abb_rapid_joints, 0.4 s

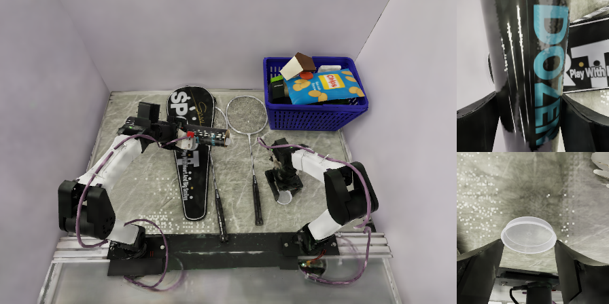R joints 19 90 48 -48 0 4, 191 -235 22, -1 0 -100, 26 -97 0, 64. L joints -14 84 66 -30 30 87, 378 160 188, 45 -62 -64, -75 13 -65, 65. Camera -173 8 949, 52 -3 -85, -2 -100 2
T_ROB_R: MoveAbsJ [19.2,90.5,47.7,-48.3,-0.4,3.9], vmax, fine, tool0;
T_ROB_R: g_MoveTo 64.5;
T_ROB_L: MoveAbsJ [-13.5,83.8,66.2,-30.4,30.1,87.2], vmax, fine, tool0;
T_ROB_L: g_MoveTo 65.4;

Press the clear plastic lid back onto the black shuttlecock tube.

T_ROB_R: MoveAbsJ [19.7,75.5,53.4,-51.4,-8.0,-3.5], vmax, fine, tool0;
T_ROB_R: g_MoveTo 23.1;
T_ROB_L: g_MoveTo 24.4;
